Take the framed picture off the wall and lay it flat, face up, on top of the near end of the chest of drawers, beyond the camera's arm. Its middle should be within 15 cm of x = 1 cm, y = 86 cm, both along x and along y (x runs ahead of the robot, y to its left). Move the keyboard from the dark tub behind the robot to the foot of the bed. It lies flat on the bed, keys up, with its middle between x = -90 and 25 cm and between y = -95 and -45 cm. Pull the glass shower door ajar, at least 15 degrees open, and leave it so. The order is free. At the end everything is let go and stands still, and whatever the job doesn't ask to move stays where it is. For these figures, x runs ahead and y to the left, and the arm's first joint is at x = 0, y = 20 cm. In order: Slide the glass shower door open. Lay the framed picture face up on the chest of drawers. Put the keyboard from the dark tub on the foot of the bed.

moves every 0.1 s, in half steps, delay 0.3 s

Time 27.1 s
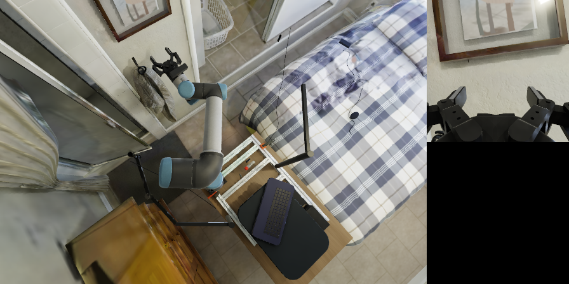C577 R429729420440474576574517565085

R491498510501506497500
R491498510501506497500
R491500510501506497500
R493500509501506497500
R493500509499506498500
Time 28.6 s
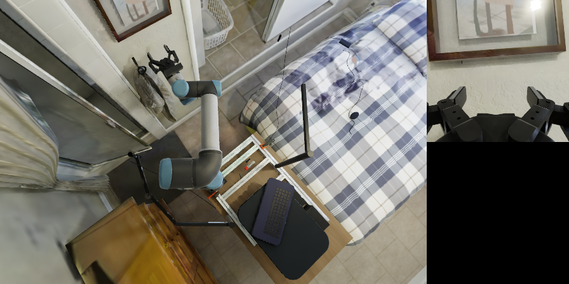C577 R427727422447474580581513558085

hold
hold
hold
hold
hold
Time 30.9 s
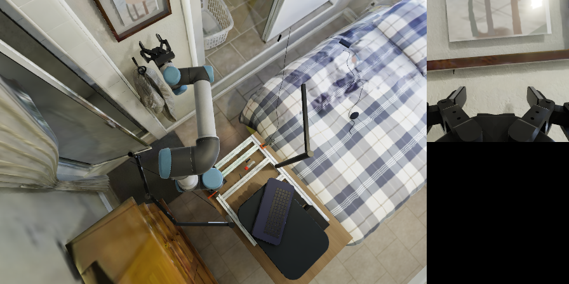C577 R417721434447475581581513557085

R490492513
R490492513
R492494512
R493494509
R493494509
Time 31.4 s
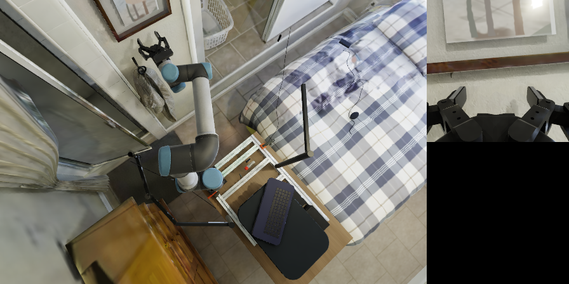C577 R416720436447475581581513557085

R495496508
R495496508
R494496507
R496496506
R496496506
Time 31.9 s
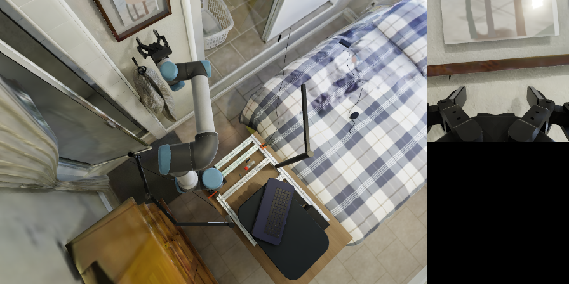C577 R415719438447475581581513557085

R496496506
R496496506
R496496506
R496496506
R496496506
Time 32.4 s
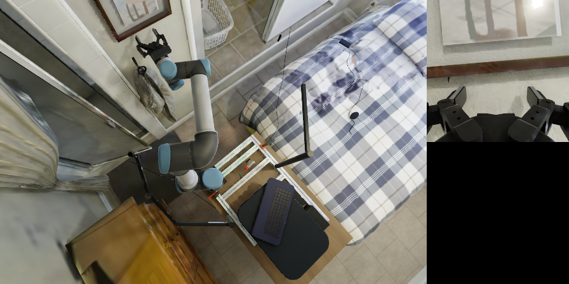C577 R414718439447475581581513557085

R496498506
R496498506
R497500503
hold
hold
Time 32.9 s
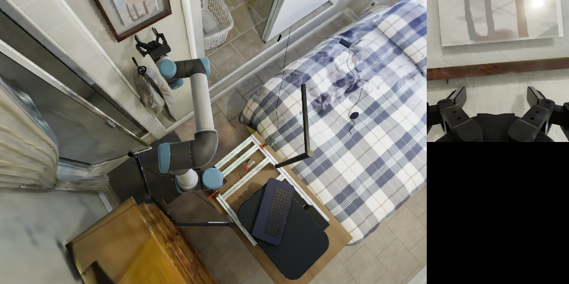C577 R413717439447475581581513557085

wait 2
R499498503
R499496503
R499496503
R499494503
R498494501
R500492500
R500492500
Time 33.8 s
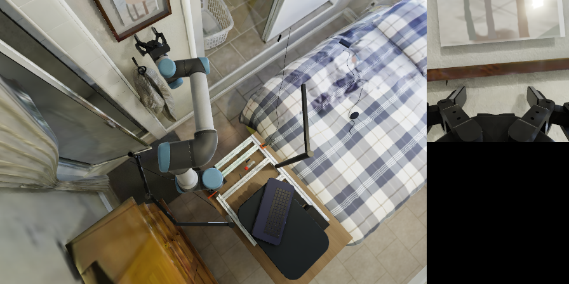C577 R413717440447475581581513557085

R500492500
R500492500
R500492500
R500492500
R500490500
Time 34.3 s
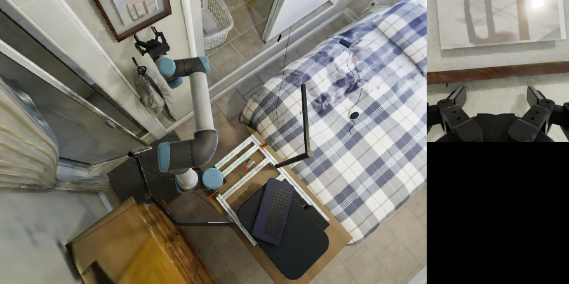C577 R413716440447475581581513557085

R500490500
R500490500
R500500500
hold
R500502500
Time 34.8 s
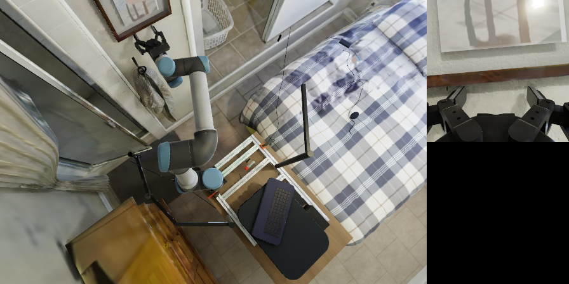C577 R413715440447475581581514557085

R501504497
hold
hold
hold
hold
hold
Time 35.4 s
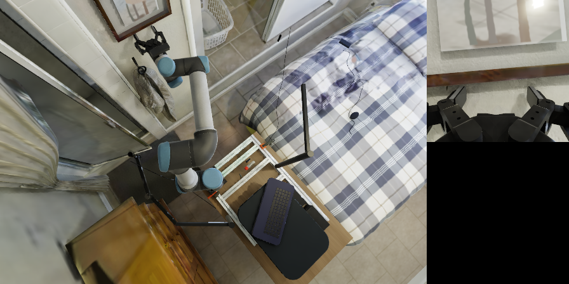C577 R413716440447475581581514557085

R501496497
R501496497
R499496498
hold
hold
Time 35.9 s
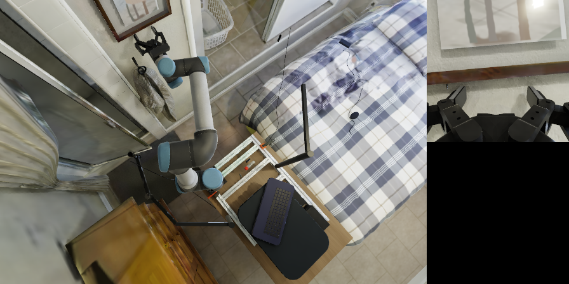C577 R413716440447475581581513557085

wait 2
R502494499
R504490499
R506490493503494503500
R508490488504488505500
R509492486507480508500
R511492485510474509500
R511492483511468513500
R509490484514462514500
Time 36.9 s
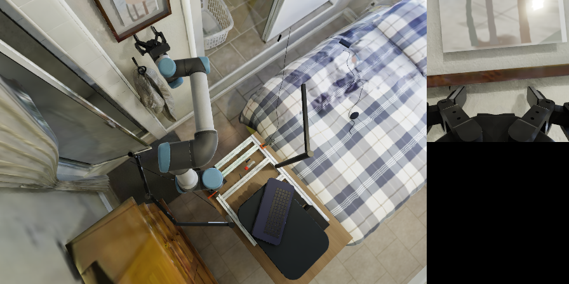C577 R413715439445473579579514560085

R507488484516458513500
R504488488518454514500
R503484492528466511500
R506484498537480507500
R508486499540488504500
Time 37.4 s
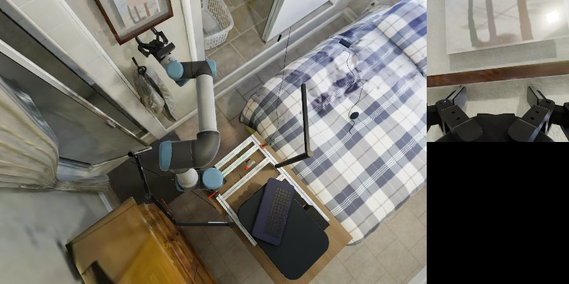C577 R413714436433464565565515575085

R510490498544492502500
R512496498543486501500
R513504495543480501500
R512506493541478506500
R510508494539478513500
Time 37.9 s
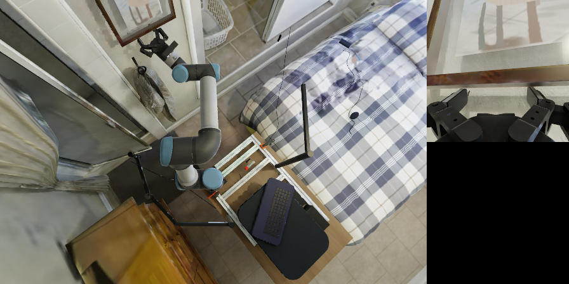C577 R414711435428451550556501583085

R512504493523474521500
R512500491509472529500
R513496491494466530500
R515494490486464531500
R515492490482460531500
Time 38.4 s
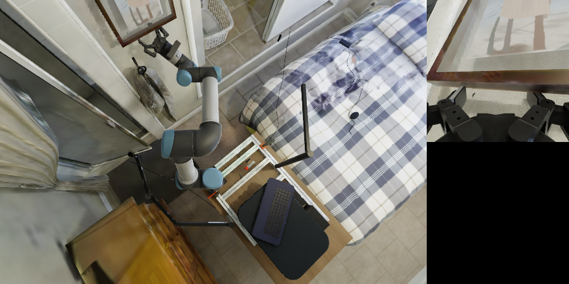C577 R415711434427439530546488588085

R517488489479460529500
R500500500500500500500
hold
R497504503503506497500
R497504503502506495500
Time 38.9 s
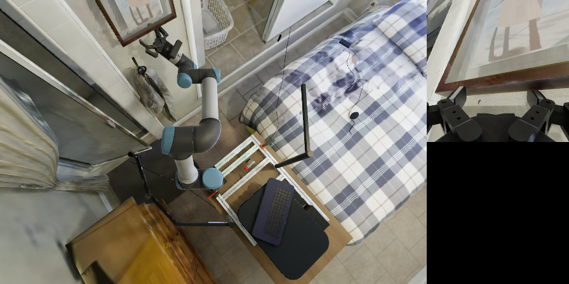C577 R416710432430433524536497593085

hold
hold
hold
hold
hold
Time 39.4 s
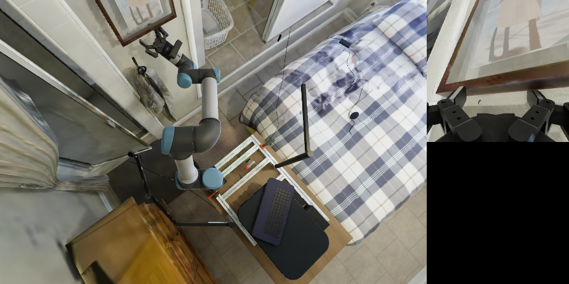C577 R415710433430434526538496593085

hold
hold
R507494495497490508500
R510490492491480516500
R513488491485472523500
R516490492482466526500
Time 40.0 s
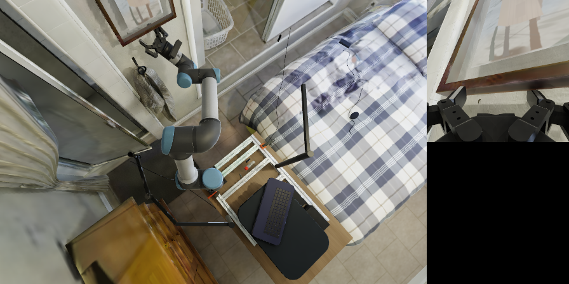C577 R415710432429434525537496593085

R515492494477464528500
R515492494475464529500
R514494497474464532500
R515494499474466532500
R515494501472466532494
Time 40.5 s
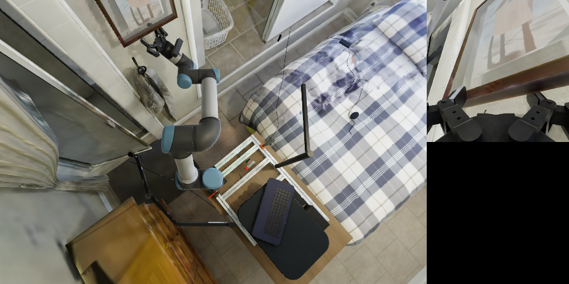C577 R418707431434428521523507597085

R516496502472468534494
R515498505472468534491
R516498507472468534490
R516500507474466533492
R514500508476464533493
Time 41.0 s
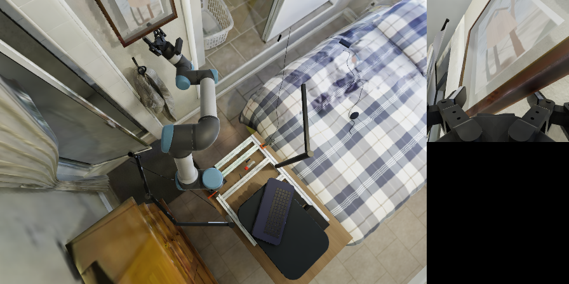C577 R420705431443420520503522597080

R514504509478464532491
R513506510479464529492
R510506509483472524495
R508508510485474523488
R506508510486476520492
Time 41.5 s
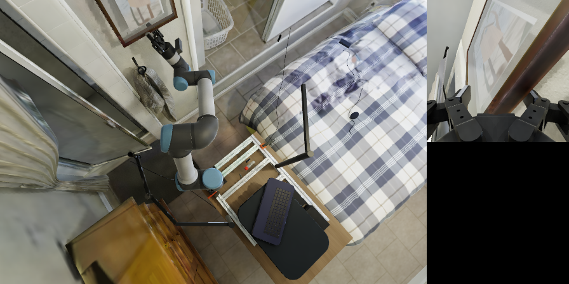C577 R423703432454414521482533593072

R504510511486476520493
R504510509489480517493
R502510510491482516489
R502510510492484514491
R500512511492484514491
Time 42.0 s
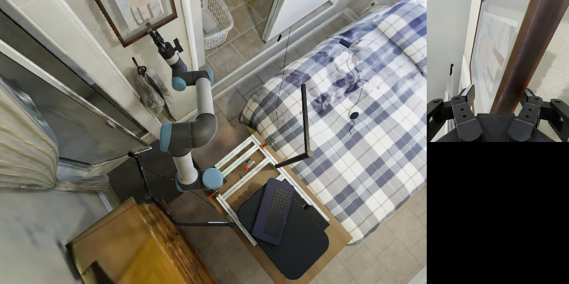C577 R424703433461411522466537587060

R500512511494484513491
R500512511494484513500
R499512509496486512486
R499512509496486512486
R497512510496488512486
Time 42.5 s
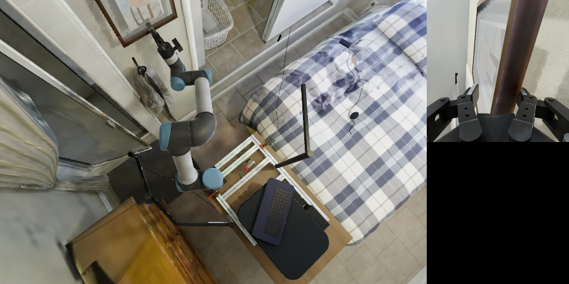C577 R425703434466409522456536582051

R498512511498488511490
R500500500500500500500
R500500500
hold
hold
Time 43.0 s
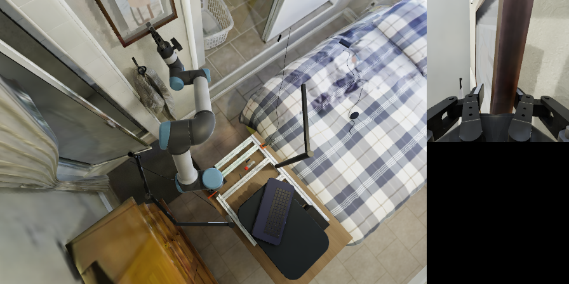C577 R425703434468408522452536580037

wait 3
R501502502
R499504503499498503500
R498504505
R498504505
R498506507500496504500
R497508508498494505500
R497508508498494507500
R497510508498492507500
R497510508498494505500
R497510508498492507500
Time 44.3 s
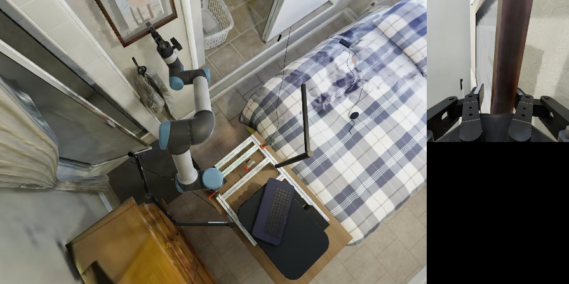C577 R425703435469407521450535579037

R496510506498492507500
R498510505498492507500
R498512505497492508500
R498512507497492508500
R496512506498494505500
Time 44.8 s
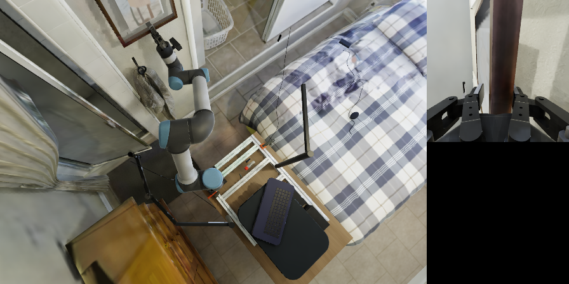C577 R425704435472406521446534577037

R496510506500496504500
R496510506
R495508504
R495508504
R495506504
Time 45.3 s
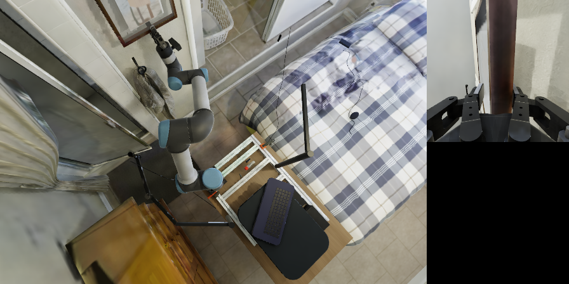C577 R425704436474406521443533575037

R497506503
hold
hold
hold
hold
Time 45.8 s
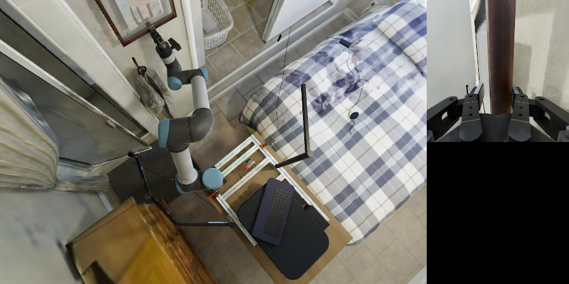C577 R425706436474406521442532575037

hold
R502498499500500500463
R502498499500500500463
R502498499500500500463
hold
R499498498500500500469
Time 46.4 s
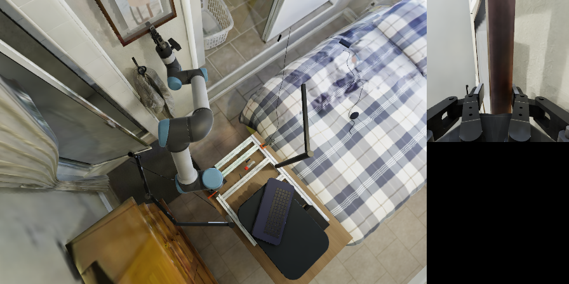C577 R425706436474406521442532575037

R499498498500500500469
R499498498500500500469
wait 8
R500492500
R500486500
R500480500
R502476499
R502474499
R503472501
R504472499
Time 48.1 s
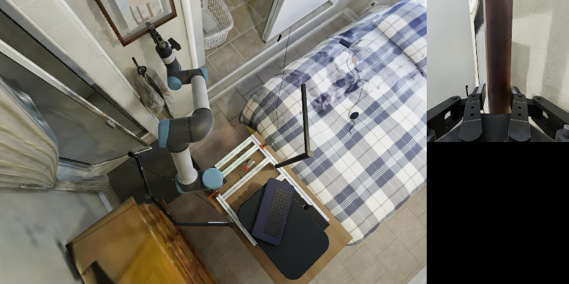C577 R425704436474406521442533575031

R506470498
R506476498
R504482499
R504488499
R502492499
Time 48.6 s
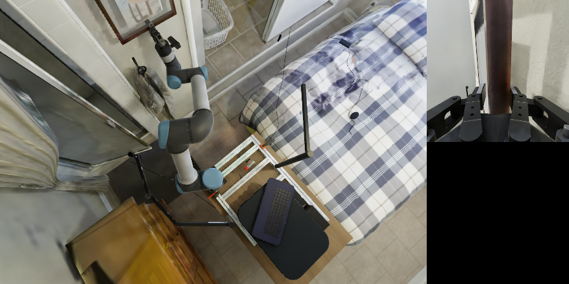C577 R425701436474406521442533575031

R502494499
R503494501
R503496501
hold
hold
